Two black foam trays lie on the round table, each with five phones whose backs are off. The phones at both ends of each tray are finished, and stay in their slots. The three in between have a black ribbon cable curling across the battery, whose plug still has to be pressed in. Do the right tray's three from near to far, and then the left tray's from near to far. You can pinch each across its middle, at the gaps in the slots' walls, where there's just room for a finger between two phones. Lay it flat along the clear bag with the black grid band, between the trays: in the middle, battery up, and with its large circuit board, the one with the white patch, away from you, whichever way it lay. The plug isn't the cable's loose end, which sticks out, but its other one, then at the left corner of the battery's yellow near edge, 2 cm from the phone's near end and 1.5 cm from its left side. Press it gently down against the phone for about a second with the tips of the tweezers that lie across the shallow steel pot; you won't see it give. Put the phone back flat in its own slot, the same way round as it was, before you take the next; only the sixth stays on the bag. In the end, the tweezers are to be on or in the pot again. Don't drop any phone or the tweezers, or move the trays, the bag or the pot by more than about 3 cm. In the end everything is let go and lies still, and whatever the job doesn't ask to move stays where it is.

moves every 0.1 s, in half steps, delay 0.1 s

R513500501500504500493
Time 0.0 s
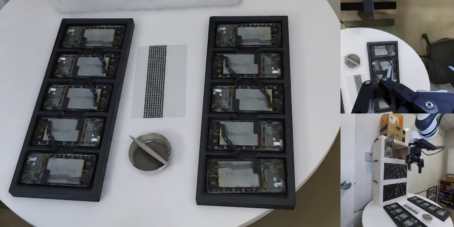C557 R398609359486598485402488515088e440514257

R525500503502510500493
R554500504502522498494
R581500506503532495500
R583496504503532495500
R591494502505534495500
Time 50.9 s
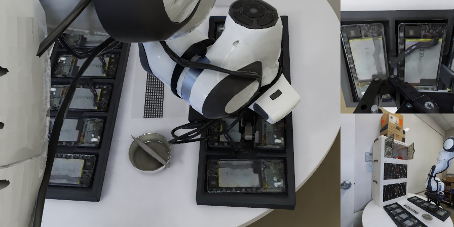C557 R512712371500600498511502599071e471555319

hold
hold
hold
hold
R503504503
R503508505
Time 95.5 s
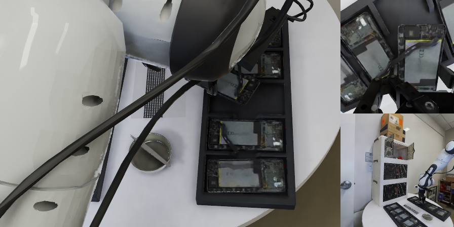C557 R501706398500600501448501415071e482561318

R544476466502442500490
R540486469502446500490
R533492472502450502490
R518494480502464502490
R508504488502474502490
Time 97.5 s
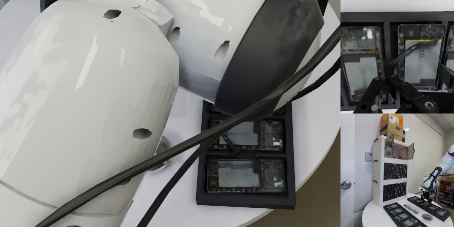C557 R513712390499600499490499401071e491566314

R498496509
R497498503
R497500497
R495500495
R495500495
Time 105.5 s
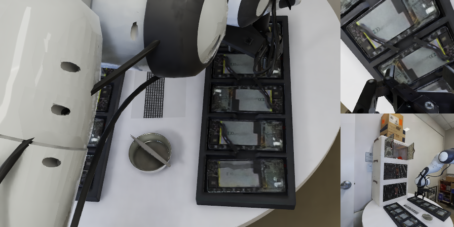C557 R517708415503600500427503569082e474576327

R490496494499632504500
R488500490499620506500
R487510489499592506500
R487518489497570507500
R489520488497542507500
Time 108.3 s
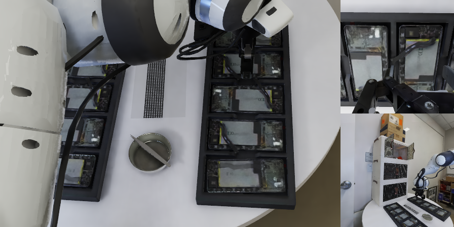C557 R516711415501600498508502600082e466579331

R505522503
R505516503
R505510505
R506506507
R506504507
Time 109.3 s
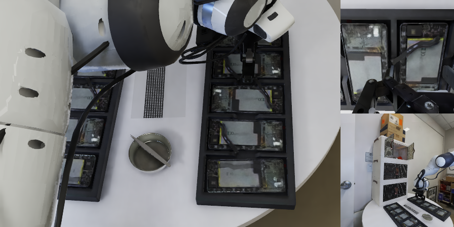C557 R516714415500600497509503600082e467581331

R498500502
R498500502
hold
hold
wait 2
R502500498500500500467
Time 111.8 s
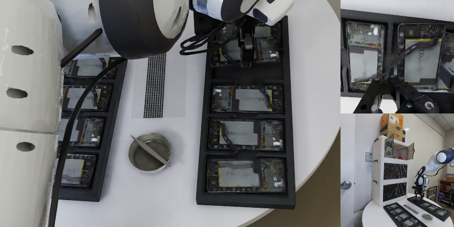C557 R513705418500600501496499600071e466574329

R429480477493444497490
R434480478495442497490
R436480479497442497490
R436478479497442497490
R438478479497442497490
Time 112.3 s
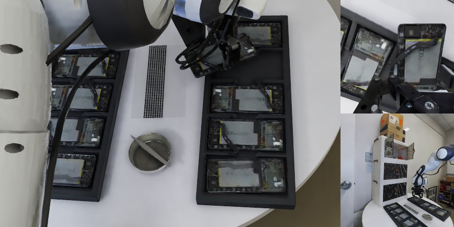C557 R501705417500600500462500592071e463570329

R438476479497442497490
R440476479497442497490
R440478479497442497490
R440478479497442497490
R440480480497442497490
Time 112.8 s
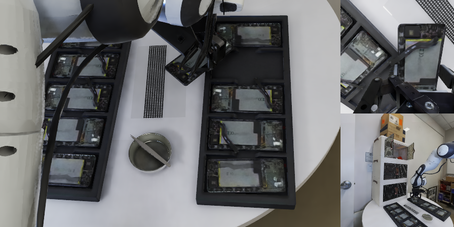C557 R489705416500600500431500573071e462567328

R442480480499442496490
R442480480499442496490
R444480480499442496490
R444480480497442497490
R445480482497442495490
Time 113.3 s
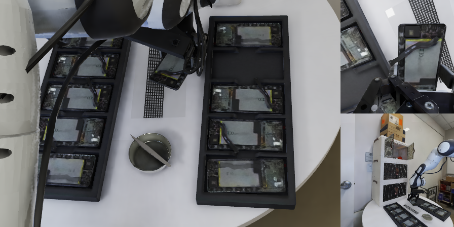C557 R477705415500600501410499543071e460564328

R449486481499446494490
R451492482499448494490
R463510482499458496490
R474524483499468496490
R487526487499478496490
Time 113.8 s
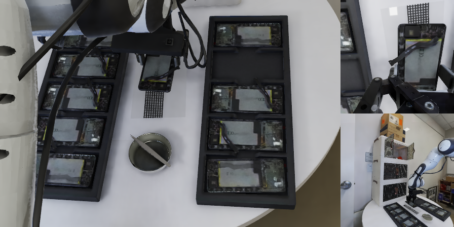C557 R467706414500600501401499514071e459564327

R496532491499486494490
R503532493499492494490
R503530495499494494490
R504524499499496494490
R505520503499496496490
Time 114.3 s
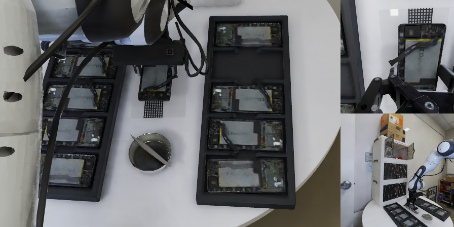C557 R465712412500600501400499507071e459566329

R506518507
R506518509
R506514509
R506514509
R506512509
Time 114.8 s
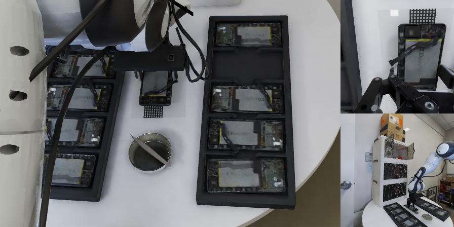C557 R465715411499600501400499506071e459569329

R506508509
R506504509
R506502509
R506500509
R506500507
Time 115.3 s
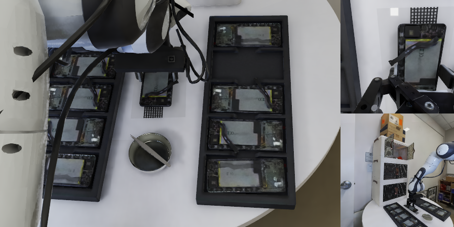C557 R465716412500600501400499506071e459570330

R505502503
R504502499
R503502497
R503500497
R502498498
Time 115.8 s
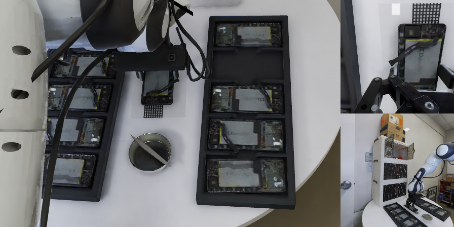C557 R465716413501600501400501505071e458571330

R501498496
R501498496
R501498496
hold
hold
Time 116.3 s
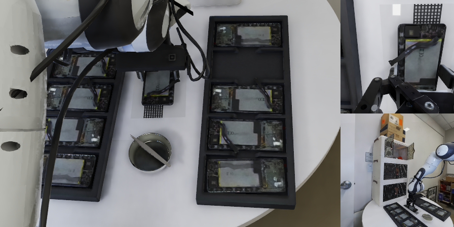C557 R466716413501600501400501505071e458571330

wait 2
R498502500
R498506500
R498508500
R500510500
R498510500
R498508500
R498508500500500500514
R498506502500500500511
R498506502500500500511
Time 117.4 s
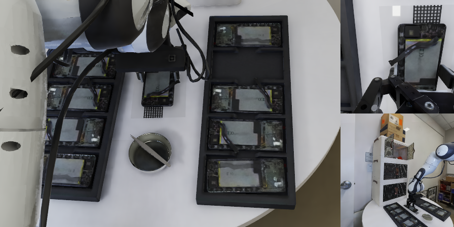C557 R465717412501600500400501505074e458571330

R498506502
R500508500
R500506500
R500504500
hold
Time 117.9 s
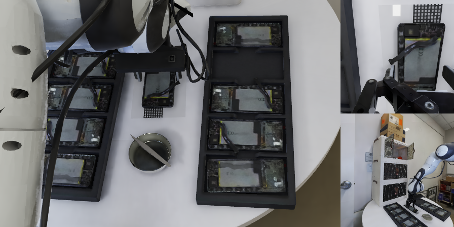C557 R465717412501600500400501505082e458571330

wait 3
R500486498
R500472498
R499438494502498500500
R499406488502496500500
R496392464502486500460
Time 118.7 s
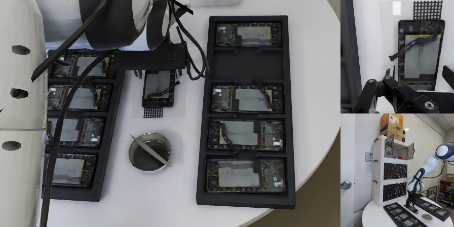C557 R466715414502600501400502505082e458570330

R492392438502476500460
R487416407504462501460
R483442385509454502460
R482464375511448506466
R483476370514446507475
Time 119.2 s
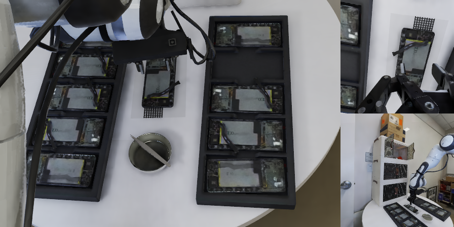C557 R465702407503600504401503489046e459557324

R484478372514444507485
R485476376516444507494
R483472379516444509500
R482470381516444509500
R482468383516444509500
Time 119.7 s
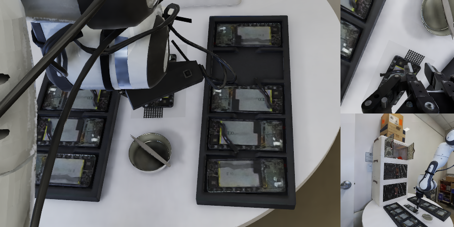C557 R463703388497599510409501457026e466549317

R483468387516444509500
R483478395516448509500
R483488405514452509500
R485504425513462505500
R486514446511472506500
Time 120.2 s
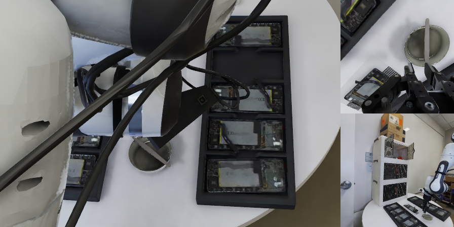C557 R462704370488598513427500432026e477546310

R484518467511480504500
R488522482509486504500
R492522492509490502500
R495520497508494500500
R498514502508496500500
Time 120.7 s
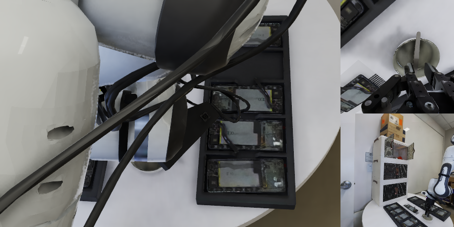C557 R460709364484598513433499426026e480549310

R499512506508496500500
R498512509508496498500
R498512509508494498500
R498510509508494498500
R498506509508496498500
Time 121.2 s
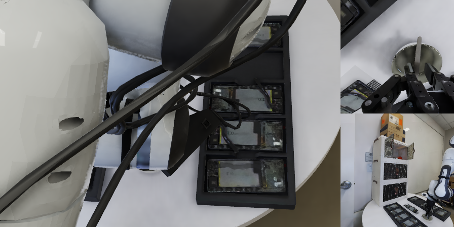C557 R460712363484598513433499426026e481552312

R498502509508496500500
R499498506508496498500
R499494506508496498500
R499492506508496498500
R497492507508496500500
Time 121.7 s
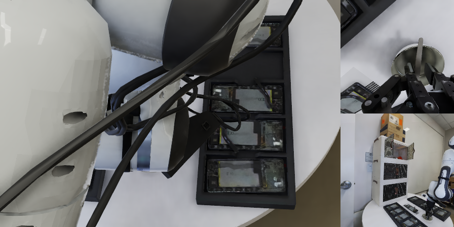C557 R460714363484598513433499426026e481553314

R497492507506496501500
R498492502506496499500
R498494500
R497496497
R496496493
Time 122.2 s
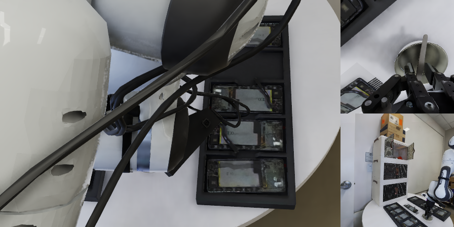C557 R460713365484597516435502424026e481554314

R499498494
R501496496
R502496498
R502496500
R502496500
R502496500
R502496500
R502496500498500500474
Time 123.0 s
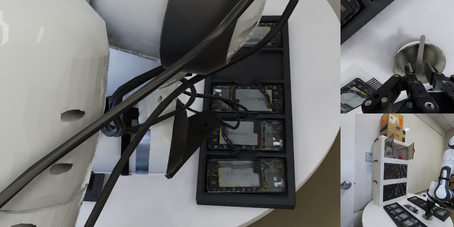C557 R460713364484597517435502424026e480554314

R500496500498500500474
R500498498498500500477
R500498498498500500486
R499500496498500500491
R500500498498500500491
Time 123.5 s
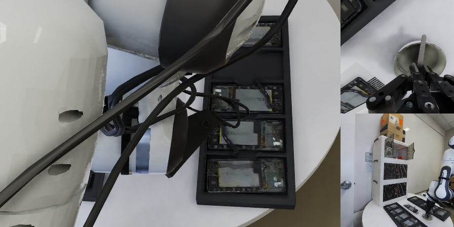C557 R460713364484597517435502424010e480553314

R500500498498500500491
hold
hold
hold
hold
R498486502
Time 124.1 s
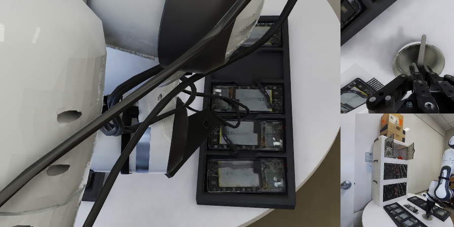C557 R460713364484597516435502424010e480552313

R498472502
R501448506498502498491
R504428507497502497491
R509432521489502488491
R513444532481504480491
R515464548475504471491
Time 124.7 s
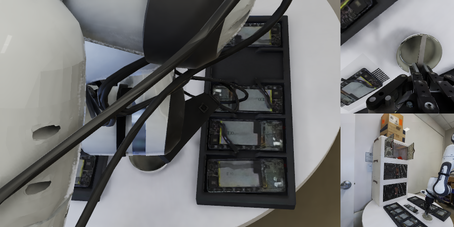C557 R461705366487598513436501423010e477546310

R513480569471504463491
R514494583468504458491
R516504591468504458491
R521510594468502458491
R529520592468502458491
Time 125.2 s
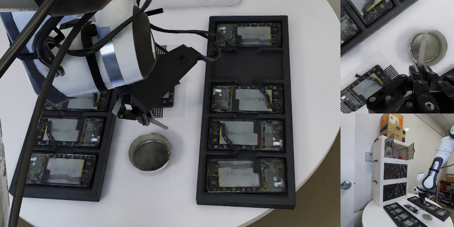C557 R462698375509599492436500423010e459542314

R529532574477502468491
R530540569479502470491
R530542561481500471491
R528540553484500475491
R521544551487500478491
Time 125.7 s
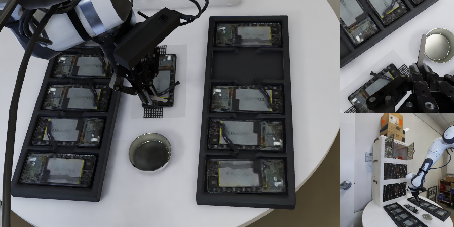C557 R464697385526594476435499424010e450550321

R518548543490500482491
R518550537493500485491
R517546531495500487491
R516546525498500490491
R513546520498500492491
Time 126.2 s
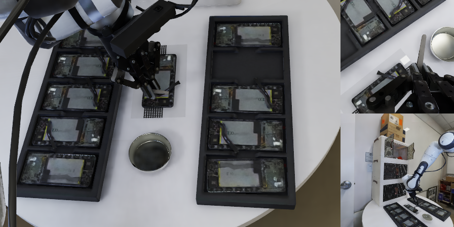C557 R465700390533590471435499424010e448558326

R512546518498498492491
R511544514501498494491
R511542514501498494491
R509538512501498494491
R509534514501498494491
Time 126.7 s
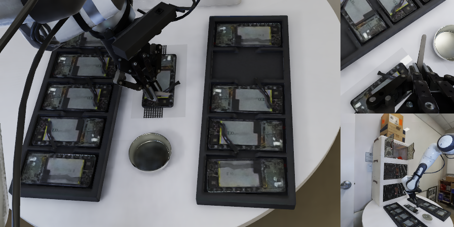C557 R466702390533589470435499424010e447561327

R509530514501500494491
R509530514501500494491
R509528512501500494491
R508528510
R508526508
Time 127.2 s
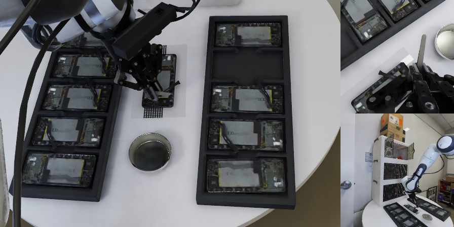C557 R466703391534589470435499424010e447562328

R506520507
R503512505
R501502506
R500496502
R500494500
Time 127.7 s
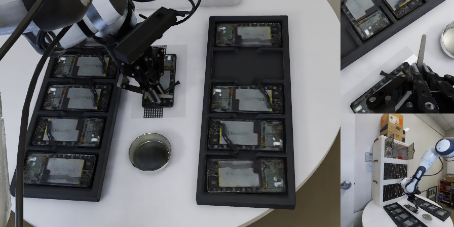C557 R467707392536588470435501424010e446566329

R500494498
R499496496
R499496496
R499496496
R499496496
R499496496
R499496496
R500500498
R500504500
R500508500
R500510500
R499514496
R496518493
R496518493
R497518495
R497516497
R498516498
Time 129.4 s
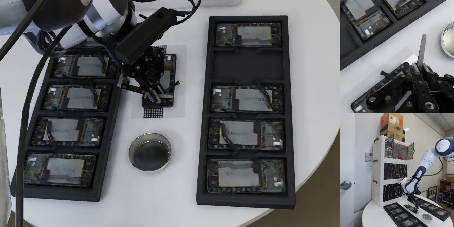C557 R467707392536588470435501424010e446566330

R498514498
R498514498
R498514498
R496510501
R497508505
R497508505
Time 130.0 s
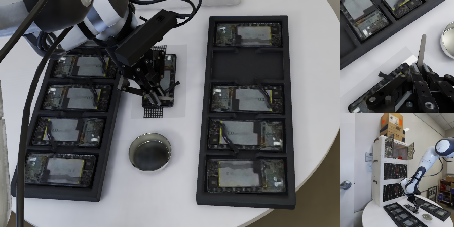C557 R467708391536588469435500424010e446566330

R497508505
R497508505
R497506505
R497506505
R497506505
R497506505
R497506505
R497506505
R497494505
R497480505
R496466499505498505491
R494450493508498507491
R493450469512500516491
R492450446517500523491
R491456422521502532491
R489458404525502538491
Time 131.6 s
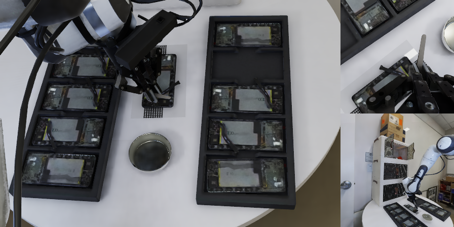C557 R465707392530593479436504423010e449561327

R486458392528500541491
R483458389530498543491
R482456389530498543491
R482456391530498543491
R484458401527498537491
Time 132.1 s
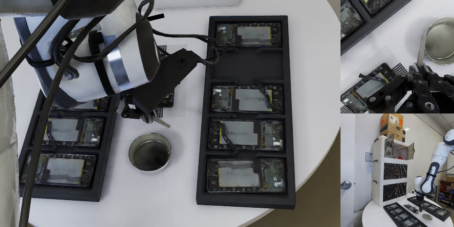C557 R462707379506600499434503425010e461549319

R488462410526498533491
R495478429520498524491
R498492443514496517491
R500496463506496509491
R500506480503494505491
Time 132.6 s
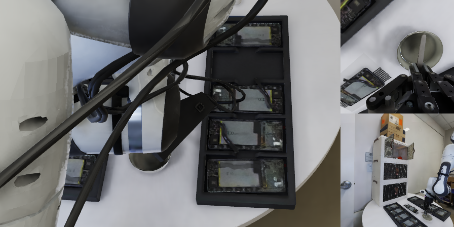C557 R460706366487598515433502426010e476547311

R500512490
R503514493
R505514495
R510514498
R515514501
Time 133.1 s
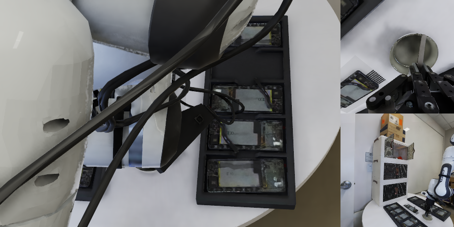C557 R457709364484597516433501426010e479549312

R519516502
R519514502499496496491
R519512502499496494491
R517508502499496494491
R515504503499494494491
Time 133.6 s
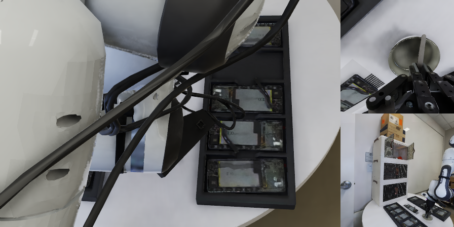C557 R458711364483597516433501426010e480552313

R515500503497494495491
R515498503497494495491
R517498502497496495491
R516498500497496495491
R514498499497496497491
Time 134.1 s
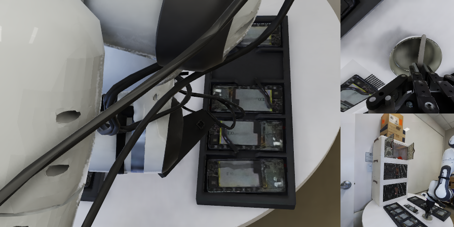C557 R458712365484597517433502425010e480552314

R510496498
R505496497
R503494497
R502494498
R502494498
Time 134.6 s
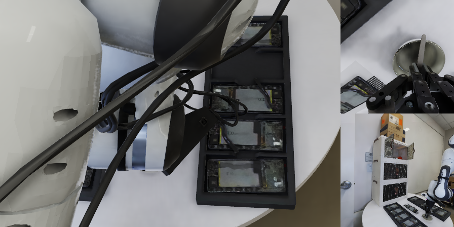C557 R459712365485598515435502424010e479552314

R500494498
R500496498
R497496497
R497498497
R497498497
R495498495
R495498495
R497498497
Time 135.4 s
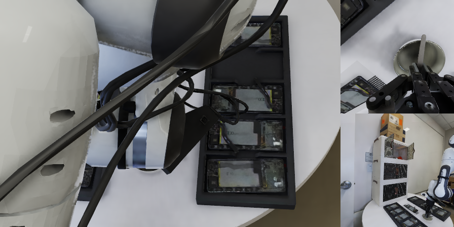C557 R460712365485598515435502424010e479552313

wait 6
R500504502
R500508502
R500510500
R500512500
R500512500
R500512500
R500512500500500500517
R500512502500500500517
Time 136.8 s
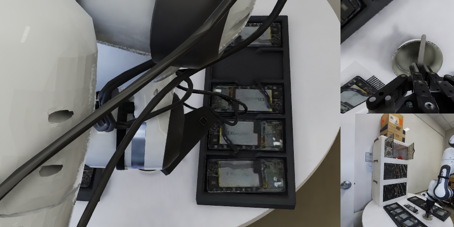C557 R459712364485598515435501424010e479551313

R500512502500500500517
R500512502502500500508
R501510504
R502506508
R502504508
